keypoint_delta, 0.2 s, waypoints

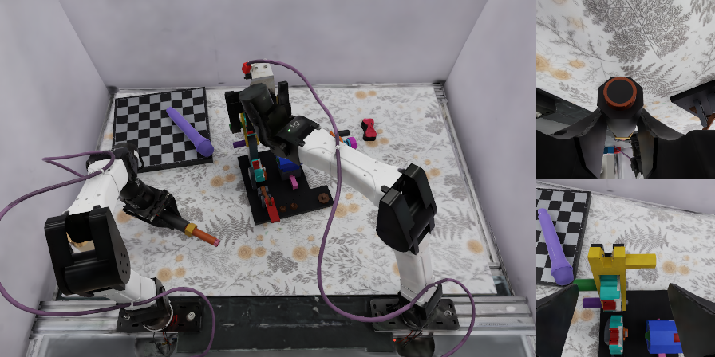R -46 708 624, -23 38 90, 97 0 25, 91. L -264 868 401, 21 98 -1, 44 -9 89, 30. Camera 963, -2 86 51, 100 2 0

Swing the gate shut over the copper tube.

R500500500496500499504500501 L513488499497476563523494587
